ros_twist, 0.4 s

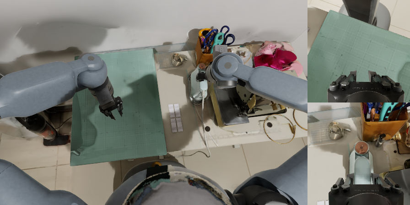R 478 -259 126, 34 -5 -94, -14 -99 0, 41. L 349 145 115, -23 -8 -97, -35 94 0, 28. Camera 113 15 893, 34 -4 -94, -12 -99 0

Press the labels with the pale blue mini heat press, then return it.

right_twist: {linear: {x: -0.002, y: 0.003, z: 0.000}, angular: {x: 0.00, y: 0.00, z: 0.00}}
right_gripper: {position: 0.000}
left_twist: {linear: {x: 0.000, y: 0.000, z: 0.000}, angular: {x: 0.00, y: 0.00, z: 0.00}}
left_gripper: {position: 0.029}
